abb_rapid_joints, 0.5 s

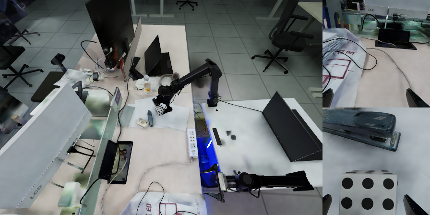R joints 7 105 72 -30 -8 -14, 429 -234 58, 42 18 -89, 38 -93 -1, 88. L joints -2 0 1 -4 0 -3, 245 287 144, 99 -6 -12, -5 -100 6, 88. Camera 469 355 945, -4 -56 -83, -100 6 0
T_ROB_R: MoveAbsJ [7.0,104.9,72.2,-30.3,-7.8,-14.2], vmax, fine, tool0;
T_ROB_R: g_MoveTo 87.8;
T_ROB_L: MoveAbsJ [-1.9,0.5,0.5,-4.1,0.4,-2.8], vmax, fine, tool0;
T_ROB_L: g_MoveTo 87.8;

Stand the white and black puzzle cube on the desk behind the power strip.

T_ROB_R: MoveAbsJ [7.2,107.6,71.8,-27.0,-7.0,-13.4], vmax, fine, tool0;
